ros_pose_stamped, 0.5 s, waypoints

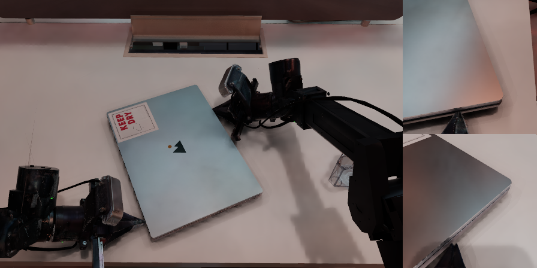R 598 -48 11, 30 84 -45, 94 -34 1, 0. L 322 104 16, 19 -87 -45, -98 -22 0, 0. Camera 72 -10 603, 61 0 -79, -1 -100 0
right_pose: {position: {x: 0.5983, y: -0.0478, z: 0.0106}, orientation: {x: -0.696, y: -0.493, z: -0.429, w: 0.297}}
right_gripper: {position: 0.0000}
left_pose: {position: {x: 0.3225, y: 0.1037, z: 0.0156}, orientation: {x: 0.663, y: -0.534, z: 0.410, w: 0.328}}
left_gripper: {position: 0.0000}

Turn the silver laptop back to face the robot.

right_pose: {position: {x: 0.6040, y: -0.0212, z: 0.0132}, orientation: {x: -0.696, y: -0.484, z: -0.437, w: 0.299}}
left_pose: {position: {x: 0.3211, y: 0.0654, z: 0.0159}, orientation: {x: 0.643, y: -0.552, z: 0.403, w: 0.345}}
